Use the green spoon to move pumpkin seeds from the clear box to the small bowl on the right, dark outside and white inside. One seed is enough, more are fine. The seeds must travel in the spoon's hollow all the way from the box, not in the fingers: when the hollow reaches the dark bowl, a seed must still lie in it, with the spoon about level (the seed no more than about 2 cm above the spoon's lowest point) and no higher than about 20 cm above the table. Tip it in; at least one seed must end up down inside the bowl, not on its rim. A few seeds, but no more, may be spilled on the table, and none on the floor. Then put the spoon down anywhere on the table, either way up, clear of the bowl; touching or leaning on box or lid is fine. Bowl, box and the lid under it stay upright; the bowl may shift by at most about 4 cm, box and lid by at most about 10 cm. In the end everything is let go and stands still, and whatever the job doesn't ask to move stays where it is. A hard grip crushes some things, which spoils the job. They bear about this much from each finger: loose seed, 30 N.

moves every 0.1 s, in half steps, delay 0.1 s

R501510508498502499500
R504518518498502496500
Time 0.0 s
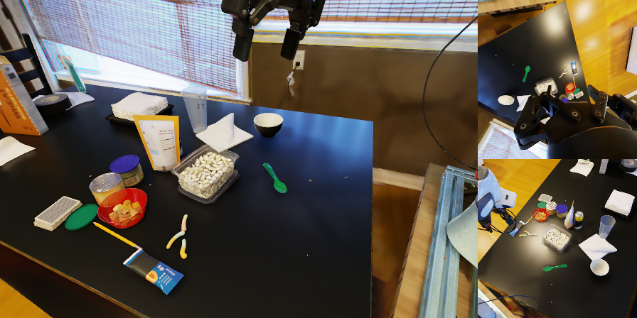C536 R509527335474597500427480435088e639451297

R509554550495508491494
R510584581491512485494
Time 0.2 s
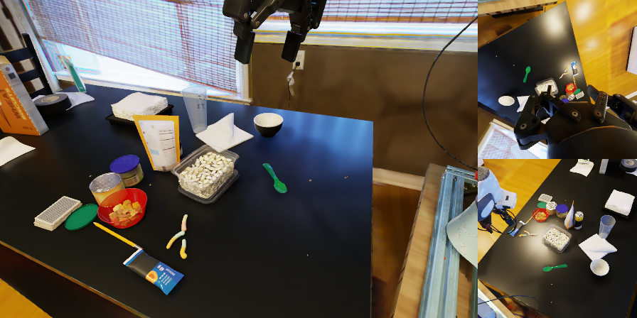C536 R510528336475597499426481435087e639451298

R514612609488516483490
R512628625488516480495
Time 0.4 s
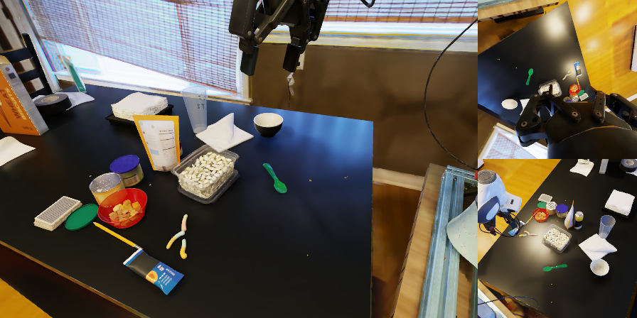C536 R511534341479598498423482439081e636450299

R511634630486516479491
R509636629486516479495
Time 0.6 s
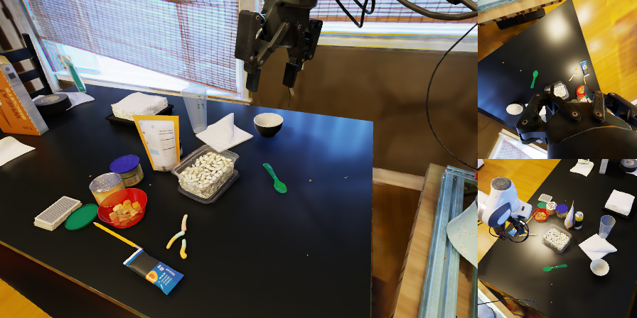C536 R513544350483598495419484444076e629447303

R506634629484516478490
R504630629483514479495
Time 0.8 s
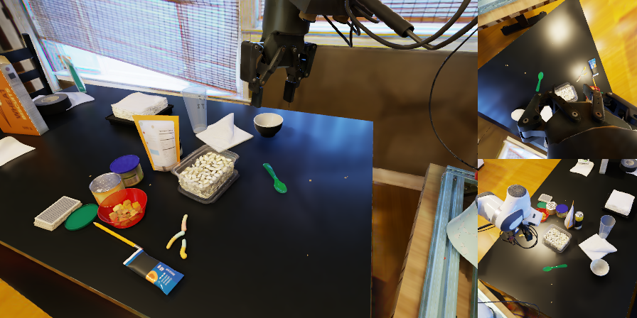C536 R516554359488599492415486449071e621446309

R499630631483514479490
R500632634482514481495
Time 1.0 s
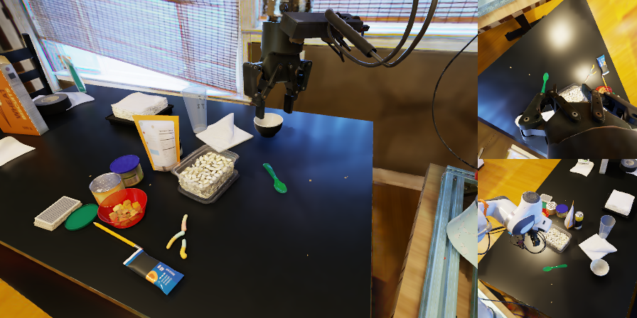C536 R518564367493599488412489454065e612445316

R498634633482514481491
R498636633482516481495
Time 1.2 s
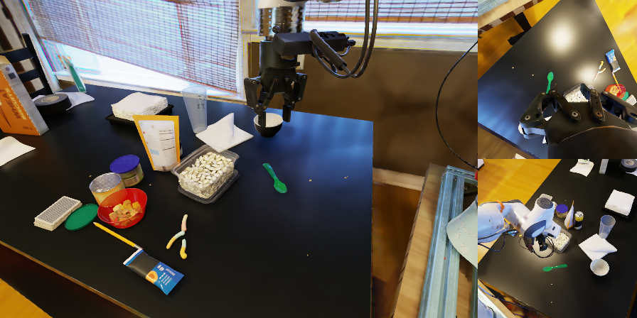C536 R519573376497599484410491458060e604447325

R496638623483514482492
R496642613485512483500
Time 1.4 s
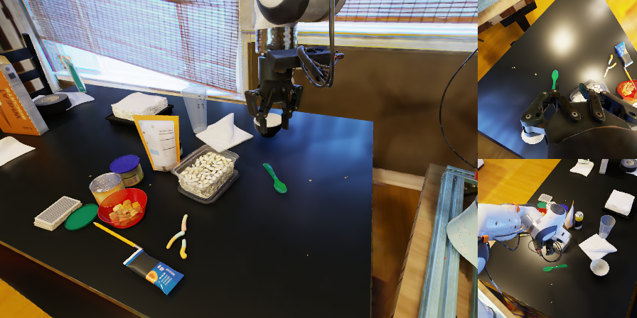C536 R521583385501598479407493463055e596450335

R493642594485510486500
R493642581487508487500
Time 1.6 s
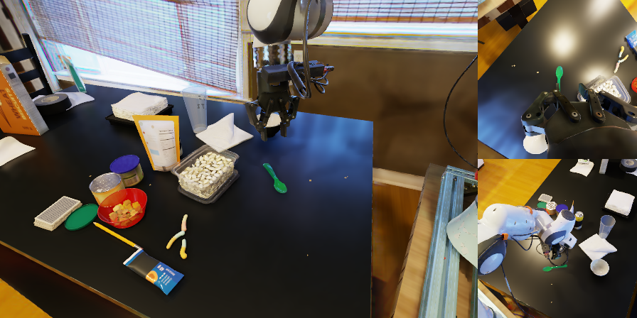C536 R522593392504597475405496468052e588455344

R490636565490506490500
R490632555491506493500
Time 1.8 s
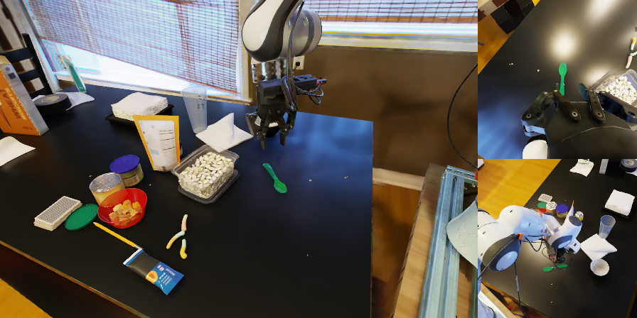C536 R522603396507596472404498471052e582461352

R488610544494504495500
R488592539495504496500
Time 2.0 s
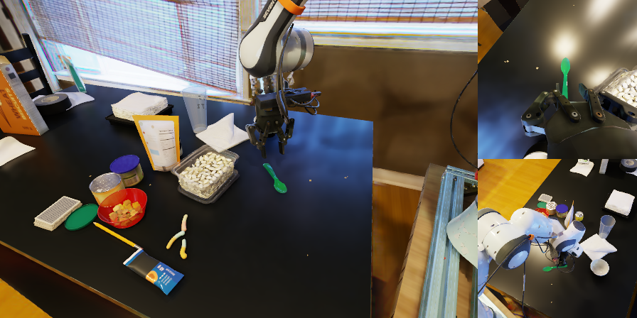C536 R522613399509595469404500473052e578467358

R487560530
R488534526
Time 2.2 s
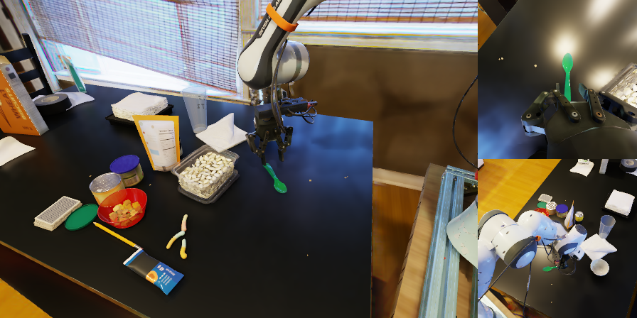C536 R523620400510594468404501474052e575472361

R488514521
R490504520
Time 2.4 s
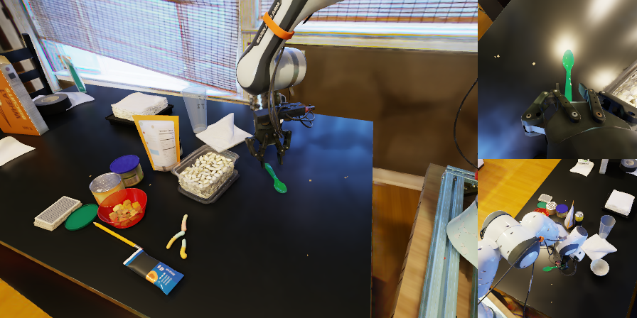C536 R522622401510594467404501474052e573474363

R492500517
R495500514
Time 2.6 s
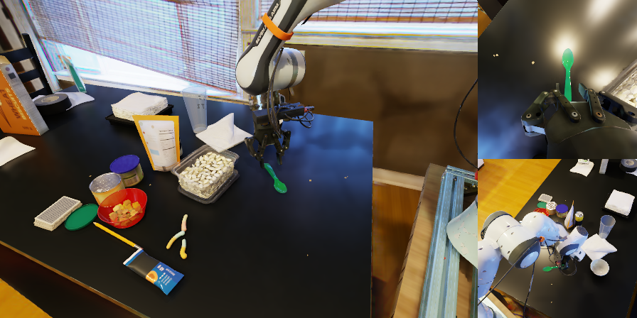C536 R522623401510594467404501474052e573475363

R496500512
R496502512
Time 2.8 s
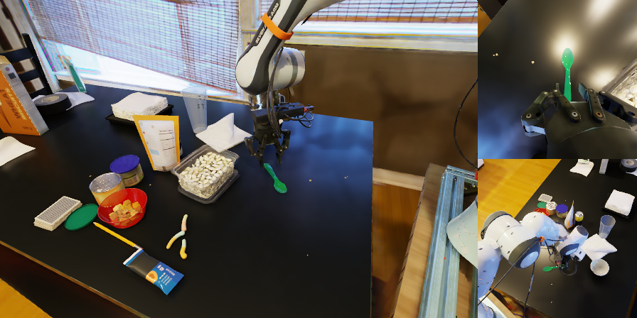C536 R521622402510594467403501474052e573475363

R497502510
R497502508
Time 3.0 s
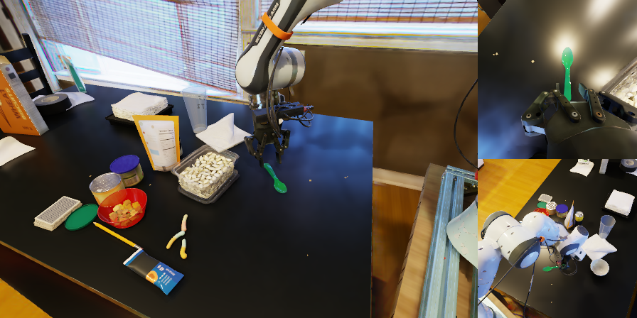C536 R521622402509594468403501474052e573475363

R498502503
hold
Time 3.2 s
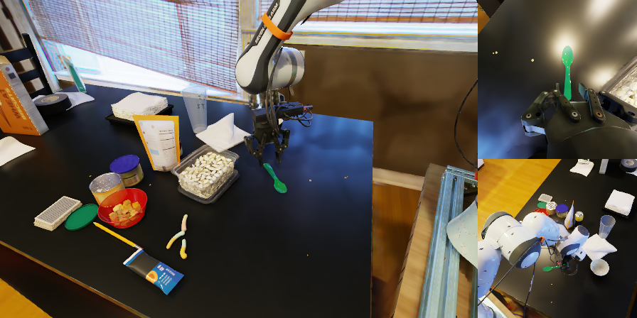C536 R521623403509594468403501474052e573475364

hold
hold
